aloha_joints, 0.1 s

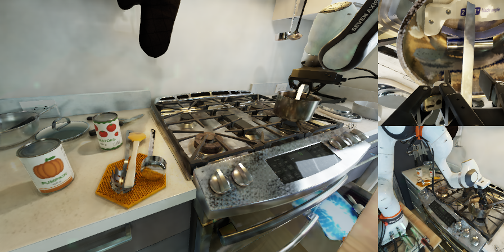R joints -22 18 -19 -127 -45 168 69, 497 -415 152, 19 -47 -86, 92 40 -2, 42. Camera 168 401 324, 76 -47 -46, -51 -86 4
[-0.377, 0.308, -0.333, -2.213, -0.778, 2.937, 1.209, 0.47]

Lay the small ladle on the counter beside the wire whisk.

[-0.339, 0.389, -0.393, -2.186, -0.844, 3.028, 1.288, 0.48]
